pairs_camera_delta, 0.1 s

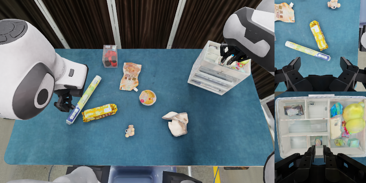R 399 -138 696, 0 38 92, 91 38 -16, 18. L -226 13 571, -1 36 93, -11 93 -35, 85. Camera 861, 0 -37 -93

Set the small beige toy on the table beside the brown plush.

R: position x=+5 y=-8 z=+10 rotation rx=+0.9 ry=-0.5 rz=-1.4 | L: position x=+0 y=+0 z=+0
